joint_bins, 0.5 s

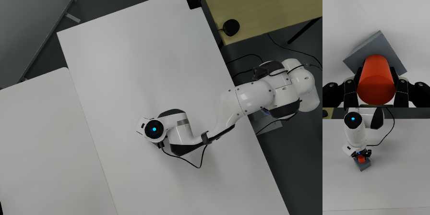R joints 4 25 -6 -88 1 114 -2, 681 -8 106, -1 -1 -100, 1 -100 1, 46. Camera 687 84 1504, -5 -15 -99, -94 33 0

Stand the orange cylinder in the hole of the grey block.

128 128 128 128 128 128 128 16
